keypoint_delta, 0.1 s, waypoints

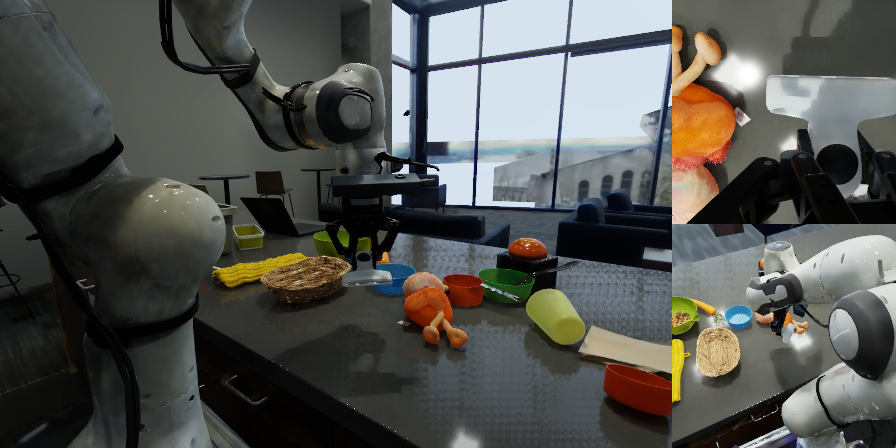R 45 207 622, 1 100 0, -100 1 -8, 32. Camera 335, -1 19 98, 100 3 0

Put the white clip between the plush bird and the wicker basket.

R485505530468501498530500503
